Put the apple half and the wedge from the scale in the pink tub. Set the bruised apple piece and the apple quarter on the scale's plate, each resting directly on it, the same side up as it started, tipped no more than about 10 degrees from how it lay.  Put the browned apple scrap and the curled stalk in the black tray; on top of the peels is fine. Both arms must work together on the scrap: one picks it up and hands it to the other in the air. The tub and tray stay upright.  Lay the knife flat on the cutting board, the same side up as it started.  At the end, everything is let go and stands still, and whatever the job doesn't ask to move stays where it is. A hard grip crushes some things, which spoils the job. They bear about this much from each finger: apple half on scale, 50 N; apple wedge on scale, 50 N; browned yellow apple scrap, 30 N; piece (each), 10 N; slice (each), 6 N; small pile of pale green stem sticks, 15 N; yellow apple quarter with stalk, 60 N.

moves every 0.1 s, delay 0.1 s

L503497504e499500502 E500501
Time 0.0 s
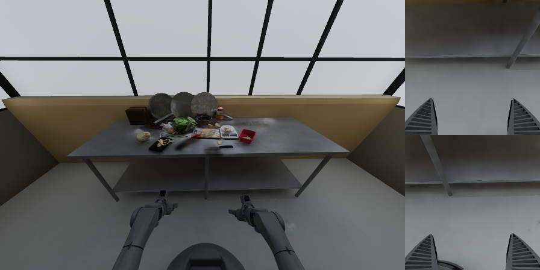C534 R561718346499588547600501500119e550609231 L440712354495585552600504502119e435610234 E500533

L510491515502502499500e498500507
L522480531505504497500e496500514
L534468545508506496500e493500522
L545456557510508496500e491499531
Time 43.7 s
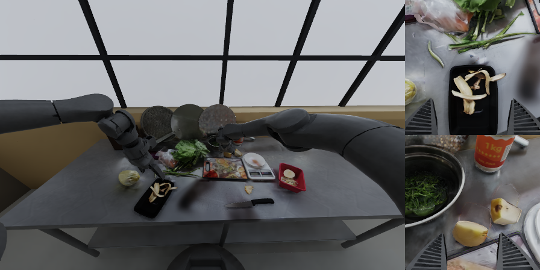C533 R552660425526583549594491466086e572553317 L435632348506599515594499466119e387513280 E500533

R501519504
R501516502
R499510500
R498507498
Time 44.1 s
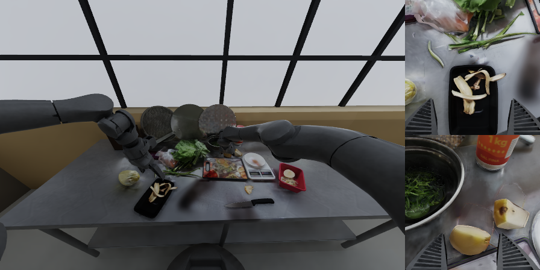C533 R554666428525583549594491467086e566560315 L435632348506599515594499466119e387513280 E500533

R498504497
R498503498
R499502499
hold
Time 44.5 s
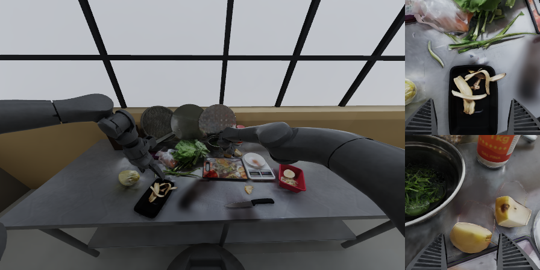C533 R554667427525583549594491467086e565561315 L435632348506599515594499466119e387513280 E500533

R498502498
R499501498
hold
R502498501
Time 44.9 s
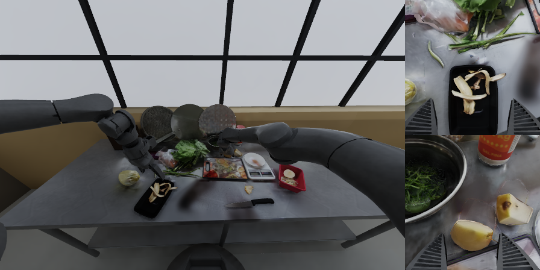C533 R553668426525584549594491468086e565562315 L435632348506599515594499466119e387513280 E500533

R502497503
R501497502
hold
hold
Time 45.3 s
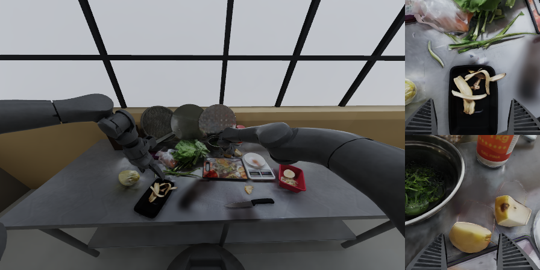C533 R553668427525584549594491468086e565562315 L435632348506599515594499466119e387513280 E500533

R502498502
R501498502
R500499501500500500495
R498501499500500500495
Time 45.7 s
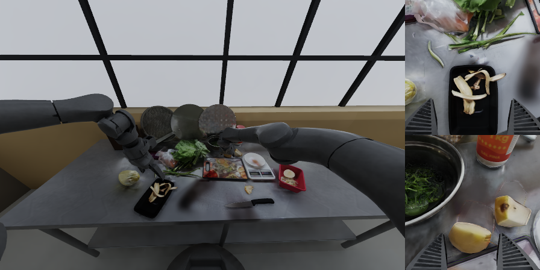C533 R554667427525583549594491467086e565562315 L435632348506599515594499466119e387513280 E500533

R499501499500500500490
R499501499500500500490
R501500500500500500490
R501500500500500500490
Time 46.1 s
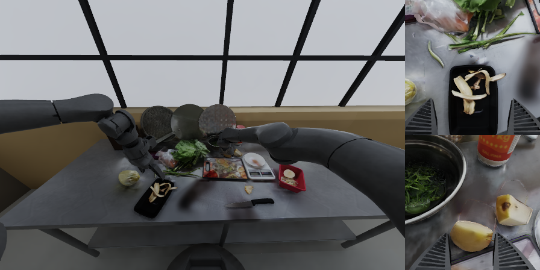C533 R553667427525584549594491468071e565562315 L435632348506599515594499466119e387513280 E500533

R501500500500500500490
R500499500500500500490
R500499500500500500495
R500500500500500500495
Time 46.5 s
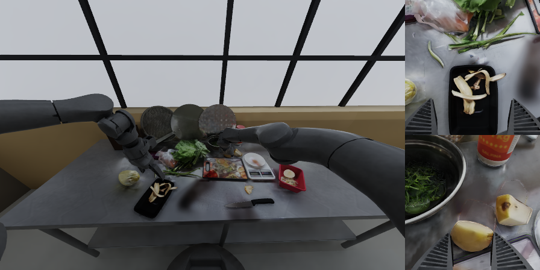C533 R553667427525583549594491468065e565562315 L435632348506599515594499466119e387513280 E500533

R500500500500500500495
R500499500500500500505
hold
hold
hold
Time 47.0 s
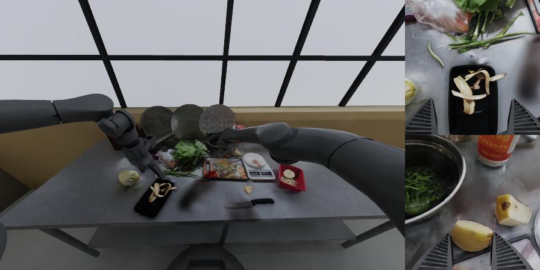C533 R553668427525583549594491467065e566561315 L435632349506599515594499466119e387513280 E500533

hold
R499493497
R497487493
R495474488
R496462487
R511461489
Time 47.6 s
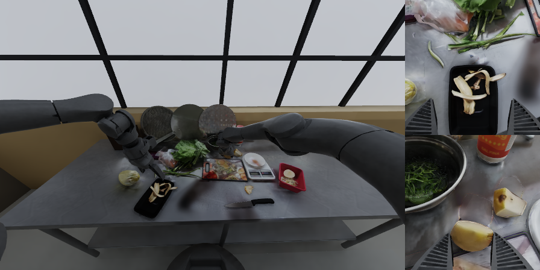C533 R551664421525584548594490468065e573553317 L435632349506599515594499466119e387513280 E500533

R525465492
R541477497
R549485502
R558491502
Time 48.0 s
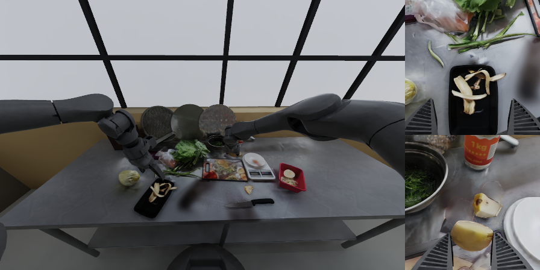C533 R562655416525584548594490468065e587541316 L435632349506599515594499466119e387513280 E500533

R563492501
R567492500
R567492500
R562492500
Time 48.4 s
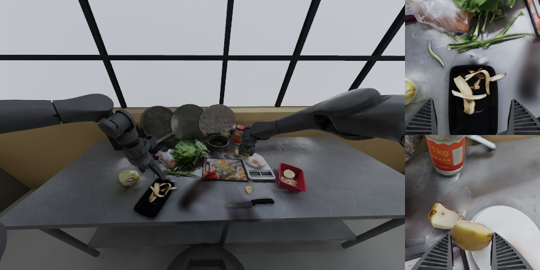C533 R587655415525584548594490468065e601538310 L435632349506599515594499466119e387513280 E500533

R557493501
R540492502
R526493503
R510494504
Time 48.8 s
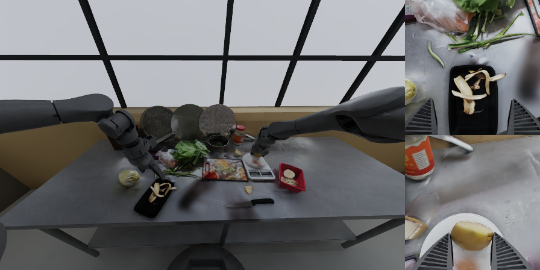C533 R606654414525584548594490467065e609536305 L435632349506599515594499466119e387513280 E500533

R504494504
R500494505
R500495505
R500495504
R499495504
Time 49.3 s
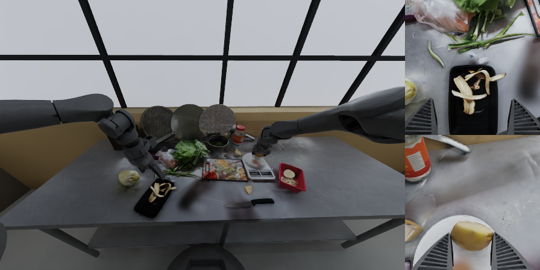C533 R608654414525584548594491467065e610536304 L435632349506599515594499466119e387513280 E500533

R499496503
R499498502
hold
hold
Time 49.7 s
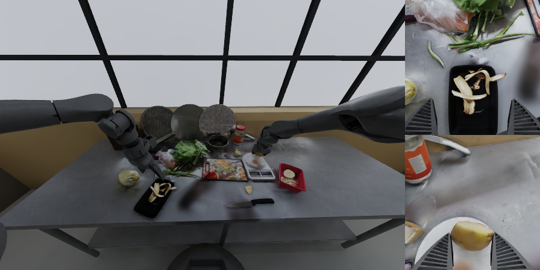C533 R608653415525584549594491467065e610535304 L435632349506599515594499466119e387513280 E500533

hold
R500504500
R500507500
R500511500
R500515497
R499518494
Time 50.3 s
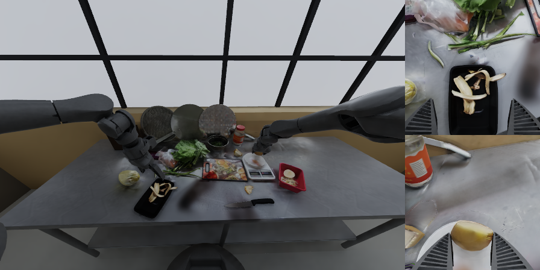C533 R609652416525583550594491467065e609536305 L435632349506599515594499466119e387513280 E500533

R499517494
R499513495
R498511495
R498509495
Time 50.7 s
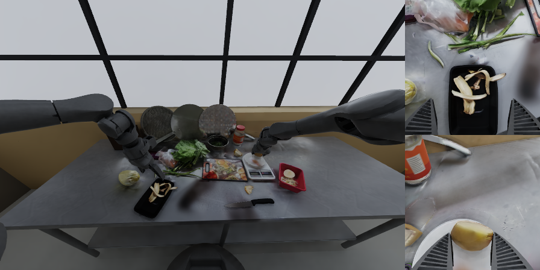C533 R609655416525583550594491467065e609537305 L435632349506599515594499466119e387513280 E500533

R498509495
R498509495
R498509495
R499506496
R499503498
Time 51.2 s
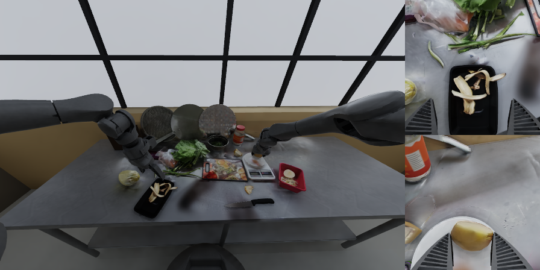C533 R608656415525583549594491467065e609538305 L435632349506599515594499466119e387513280 E500533

R500502499
hold
hold
hold
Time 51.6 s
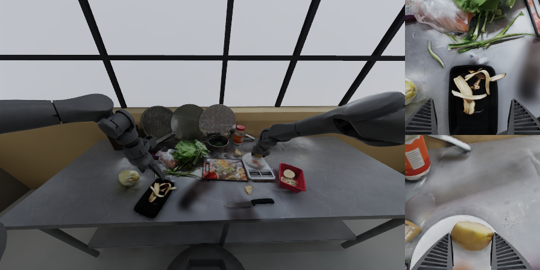C533 R608657415525583549594491467065e609538305 L435632349506599515594499466119e387513280 E500533

hold
R500500500500500500527
R499499499500500500527
R498494496500500500517
R497489494
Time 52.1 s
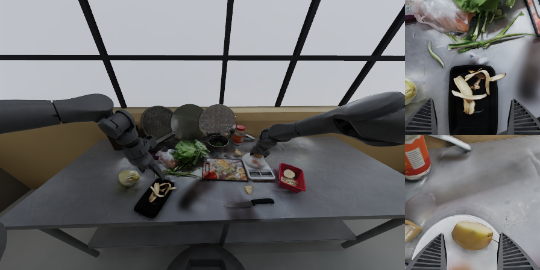C533 R608658414525584549594491468088e609538305 L435632349506599515594499466119e387513280 E500533

R493476494
R488466495
R477470502503497499500
R470478510504494499500
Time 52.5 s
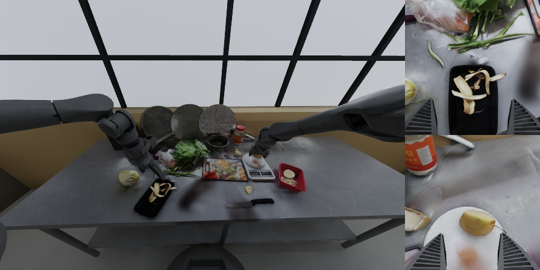C533 R602652410524584548595491469089e611534304 L435632349506599515594499466119e387513280 E500533

R459486516505491498500
R450489521505490498500
R448492521505491499500
R453499515503492498500
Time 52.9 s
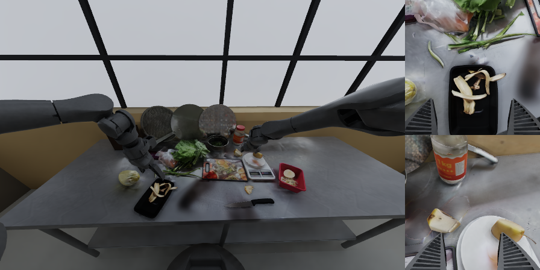C533 R585647416520580556597491479089e607532306 L435632349506599515594499466119e387513280 E500533

R468505511502494498500
R478507511501495499500
R490511510
R497513509
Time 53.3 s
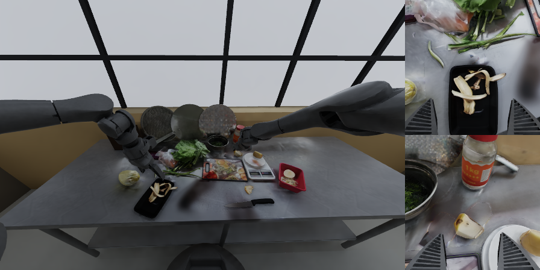C533 R573648421516578560599490486089e601534310 L435632349506599515594499466119e387513280 E500533

R500510503
R500505499
R499502498
R500502499
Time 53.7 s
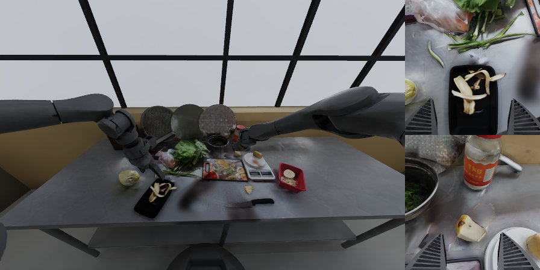C533 R573651423516578560599490487089e599537312 L435632349506599515594499466119e387513280 E500533

R500501499
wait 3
R500506503500499500500
R500512506500498500500
R502520512
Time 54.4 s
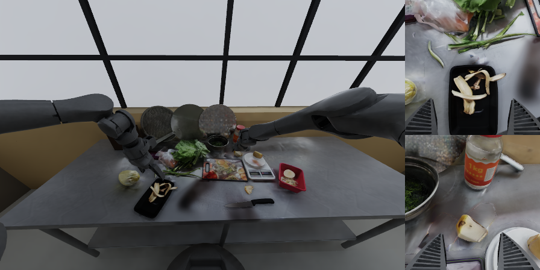C533 R573652424515578560599490488089e598538312 L435632349506599515594499466119e387513280 E500533

R504525516
R505525515
R504524512
R503519509
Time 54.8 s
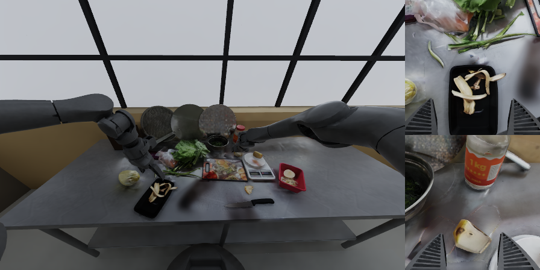C533 R575660430515578561599490489089e593546313 L435632349506599515594499466119e387513280 E500533

R501515506
R500509502
R500505500
R500502499
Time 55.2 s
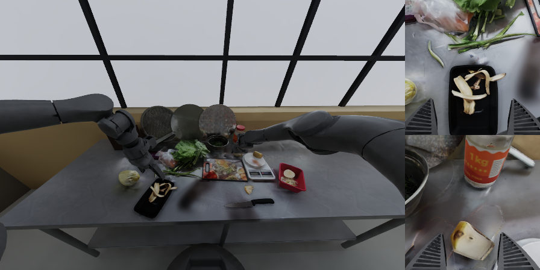C533 R575664433515578560599489489089e588551314 L435632349506599515594499466119e387513280 E500533

hold
hold
R501500500500500500495
R501500500500500500495
R500500500500500500495
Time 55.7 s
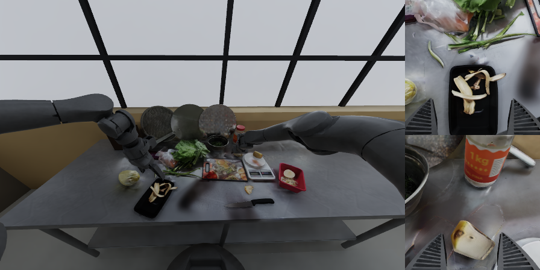C533 R575665433515578560599489489086e588552314 L435632349506599515594499466119e387513280 E500533

R500500500500500500495
R500500500500500500495
R500500500500500500495
R500500500500500500495
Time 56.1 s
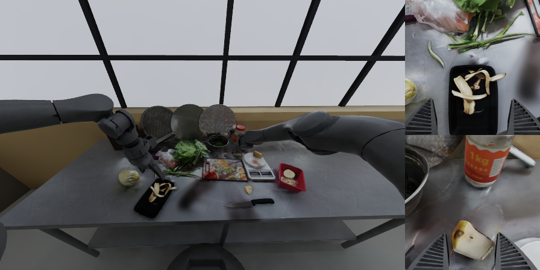C533 R575665433515578560599489489079e588552314 L435632349506599515594499466119e387513280 E500533

R500500500500500500495
R500500500500500500495
R500500500500500500495
R500500500500500500495
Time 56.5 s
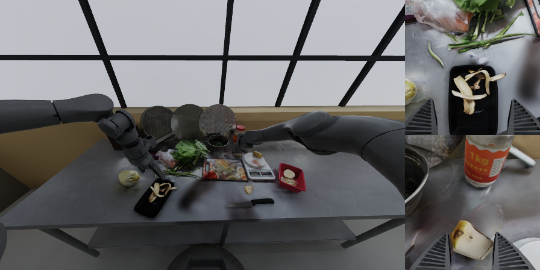C533 R575665433515578560599489489071e588552314 L435632349506599515594499466119e387513280 E500533

R500500500500500500495
R500500500500500500495
R500500500500500500495
R500500500500500500508
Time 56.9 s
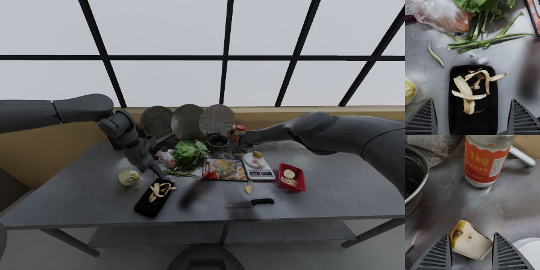C533 R575665433515578560599490489070e588552314 L435632349506599515594499466119e387513280 E500533

hold
hold
hold
R500493500
R500486500
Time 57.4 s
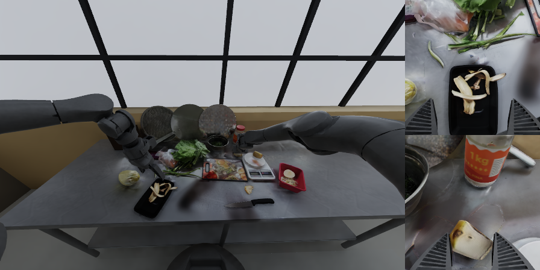C533 R575665432515578560599490489070e589551314 L435632349506599515594499466119e387513280 E500533

R501469500
R504452503
R514447499
R520452490
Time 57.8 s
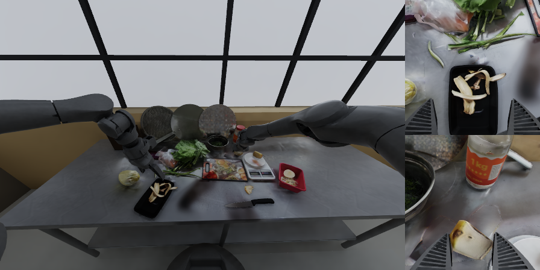C533 R574657429514580558599490490070e594543313 L435632348506599515594499466119e387513280 E500533

R529465481503501499500
R533475476503501499500
R538484468
R540485465
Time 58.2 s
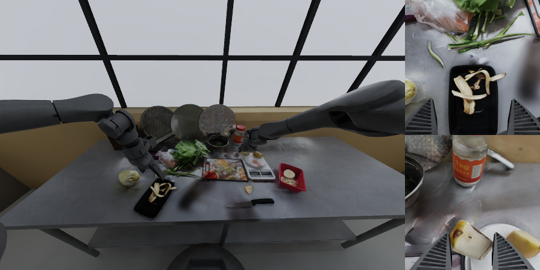C533 R584650417515580558599489490070e607532306 L435632348506599515594499466119e387513280 E500533

R533486473
R524487484503501501500
R514493496
R508500501
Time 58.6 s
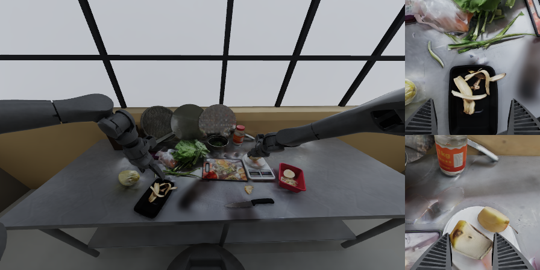C533 R596649405515579559599489489070e618529297 L435632349506599515594499466119e387513280 E500533

R503498505
R503500502
R503501501
R503501501
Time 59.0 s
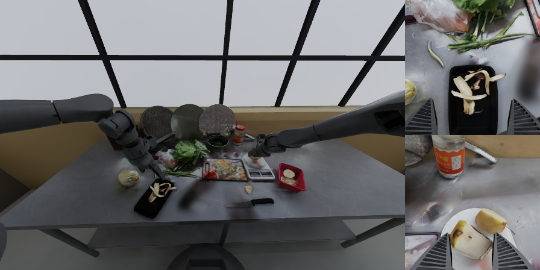C533 R596648406515578560599490489070e618529296 L435632348506599515594499466119e387513280 E500533

R503500501
R502500500
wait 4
R501505500
R501510500
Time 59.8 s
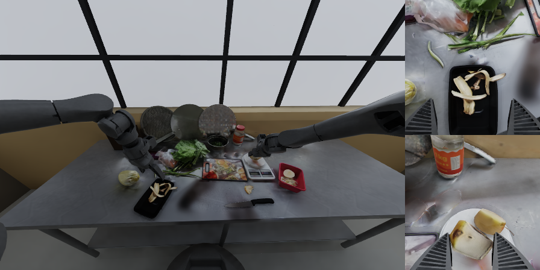C533 R597649406515578561599490489070e618529296 L435632348506599515594499466119e387513280 E500533

R500513500
R498513501
R497510502
R496508502
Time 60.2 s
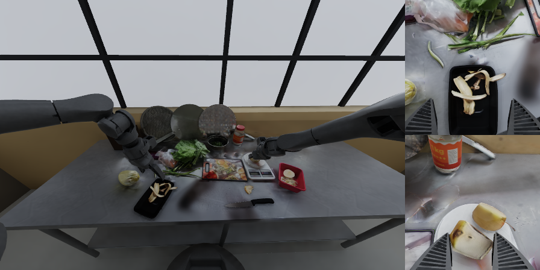C533 R598654406515578560599489489070e618531296 L435632348506599515594499466119e387513280 E500533

R496504502
R496500502
R497499501
R497500501
